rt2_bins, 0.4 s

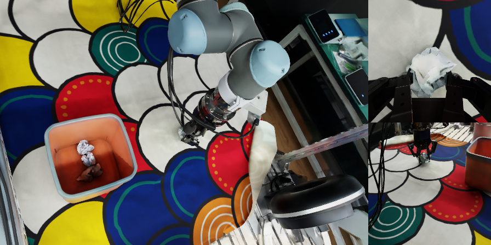R 626 66 17, 0 0 -100, 76 -65 0, 43. Camera 773 -317 659, -24 50 -83, 39 83 39

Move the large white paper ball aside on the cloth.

0 128 128 138 128 128 128 246
